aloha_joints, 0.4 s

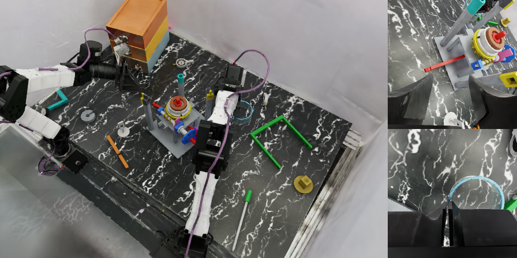R joints 23 131 109 -32 1 1, 518 -93 76, 55 21 -81, 36 -93 1, 4. L joints 5 74 36 8 46 -10, 333 204 159, 65 -68 -33, -49 -72 50, 61. Camera -167 -423 1105, 42 31 -85, 60 -80 1
[0.082, 1.286, 0.635, 0.142, 0.810, -0.182, 0.67, 0.406, 2.289, 1.909, -0.561, 0.015, 0.026, 0.05]

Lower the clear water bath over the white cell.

[0.082, 1.286, 0.635, 0.142, 0.810, -0.179, 0.66, 0.396, 2.237, 2.121, -0.708, -0.018, 0.002, 0.00]
